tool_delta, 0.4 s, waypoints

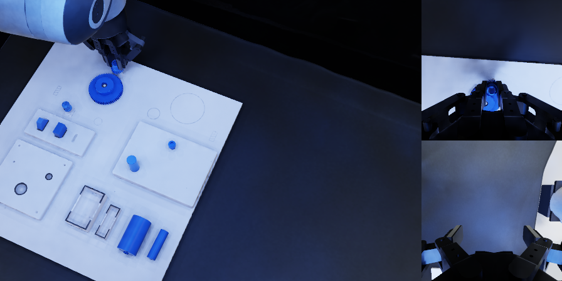R 269 489 39, -1 100 -3, -33 -3 -94, 85. L -169 725 468, -1 100 -1, 94 0 -33, 15. Camera 787, 0 92 39, 100 0 0

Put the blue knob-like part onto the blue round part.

L499503501499500500485
